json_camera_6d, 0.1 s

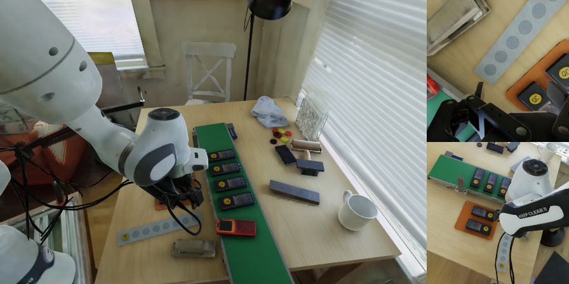R -95 194 685, 4 75 66, -81 -36 46, 88. Camera 679, -2 -74 -68
{"arm": {"position": [-0.095, 0.194, 0.685], "rotation": [-0.578, 0.558, -0.596, -0.815, -0.356, 0.457], "gripper": 0.088}}

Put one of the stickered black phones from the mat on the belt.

{"arm": {"position": [-0.097, 0.167, 0.720], "rotation": [-0.337, 0.641, -0.689, -0.941, -0.211, 0.264], "gripper": 0.089}}
